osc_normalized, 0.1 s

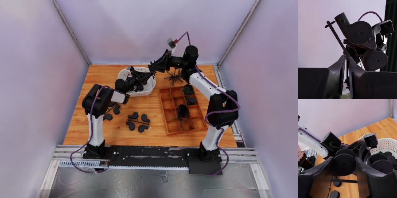R 416 -5 328, 12 99 5, 93 -10 -35, 40. L 426 17 248, 54 -77 33, -6 36 93, 4. Camera -110 -2 853, 51 3 -86, 2 -100 -2

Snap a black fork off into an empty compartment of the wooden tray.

[-0.010, 0.002, 0.026, 0.006, -0.003, 0.012, 1.00, 0.007, -0.010, -0.028, 0.019, 0.023, 0.002, 1.00]
